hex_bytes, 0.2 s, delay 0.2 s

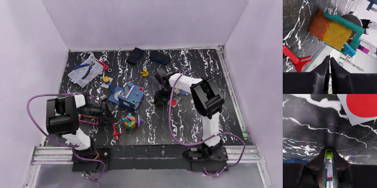R 82 949 476, -12 99 -4, 46 2 -89, 10. L -154 886 347, 89 47 1, 44 -85 27, 0. Camera 962, -1 87 50, 100 1 0

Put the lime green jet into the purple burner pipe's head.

7FE7FB7E981580F7FEFFF800800800800800800FFF
